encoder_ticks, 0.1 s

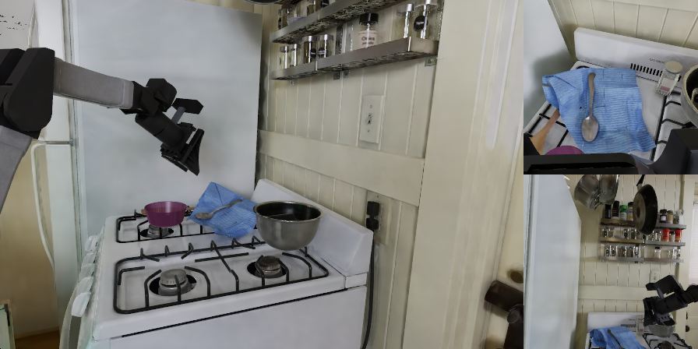R joints 30 114 107 -29 16 15, 492 240 225, 81 15 -57, 14 -99 -6, 47. Camera 83 -547 380, 63 75 -18, 77 -64 4
2387,3345,3265,1713,2230,2220,47

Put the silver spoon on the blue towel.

2387,3345,3265,1713,2230,2220,48
